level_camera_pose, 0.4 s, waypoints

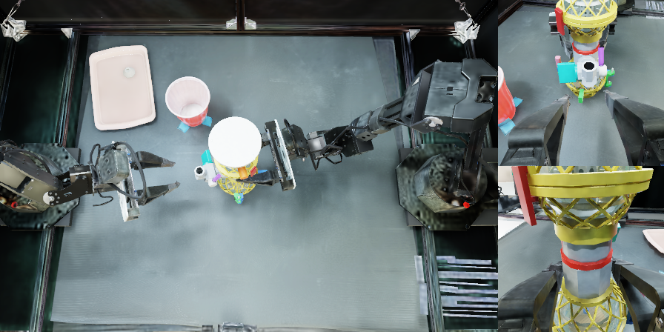R -18 826 229, -97 0 -26, -26 0 97, 46. L -149 781 200, 91 36 23, 26 -4 -97, 32. Camera 934, 1 96 27, 100 -1 0
R495707307403500474474500597046 L463695300591536523526496403032

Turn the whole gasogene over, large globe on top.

R495707307403500475475499597000 L462695299590537522525497403034
